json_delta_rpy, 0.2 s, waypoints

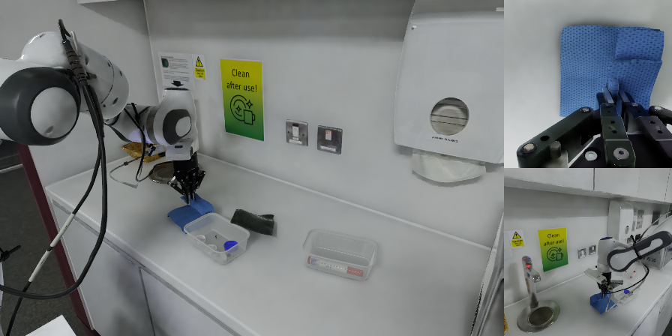R 557 202 67, -1 1 -100, 100 -2 -1, 9. Camera 58 -565 587, 64 64 -43, 69 -72 -3

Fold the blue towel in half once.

{"arm": {"position": {"x": 3.1, "y": 1.3, "z": 1.8}, "rotation": {"roll": -0.4, "pitch": -0.7, "yaw": -0.5}, "grip": 0.00}}
